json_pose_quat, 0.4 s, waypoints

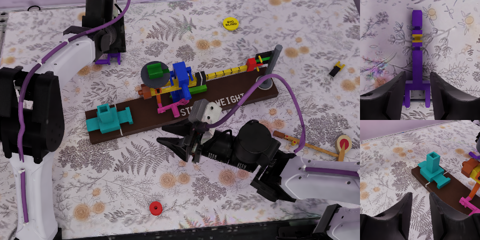R 223 37 166, 42 91 0, 91 -42 0, 25. L 569 173 37, 70 -4 -71, -5 -100 0, 32. Camera -47 19 813, 42 -2 -91, -7 -100 -1
{"right": {"position": [0.223, 0.037, 0.166], "rotation": [0.383, -0.595, -0.380, -0.596], "gripper": 0.025}, "left": {"position": [0.569, 0.173, 0.037], "rotation": [0.011, 0.924, -0.023, 0.381], "gripper": 0.032}}

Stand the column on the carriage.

{"right": {"rotation": [0.383, -0.594, -0.380, -0.596], "gripper": 0.026}, "left": {"position": [0.590, 0.172, 0.018], "rotation": [0.009, 0.925, -0.024, 0.379]}}
